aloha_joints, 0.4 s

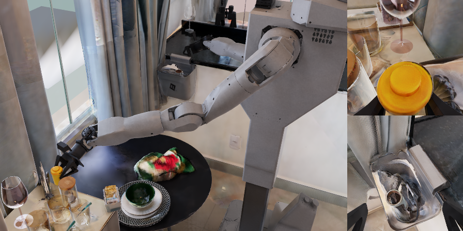R joints -9 -33 -9 77 -37 -37 -12, 671 -628 278, 75 -33 -57, -40 -91 -1, 88. L joints 40 6 35 -41 0 3 -49, 714 667 261, 19 90 -38, 98 -21 1, 42. Torso joints -100. Base. Camera -197 1527 1349, 34 -75 -56, -91 -41 0
[0.703, 0.101, 0.608, -0.711, -0.009, 0.045, -0.860, 0.47, -0.150, -0.572, -0.156, 1.345, -0.652, -0.639, -0.205, 0.98, -0.100, 0.000, 0.000, 0.000]

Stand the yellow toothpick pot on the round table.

[0.706, 0.086, 0.648, -0.707, -0.057, 0.045, -0.856, 0.42, -0.150, -0.572, -0.156, 1.345, -0.652, -0.639, -0.205, 1.00, -0.100, 0.000, 0.000, 0.000]
